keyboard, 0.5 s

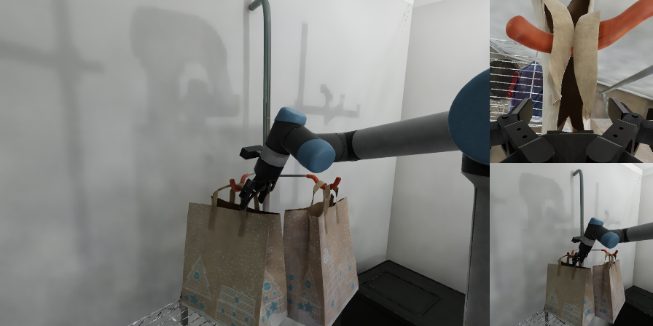R 25 270 826, -34 91 25, 60 0 80, 85. Camera 596, 0 17 98, 100 -1 0

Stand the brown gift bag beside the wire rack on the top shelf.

> a2 f6 w1
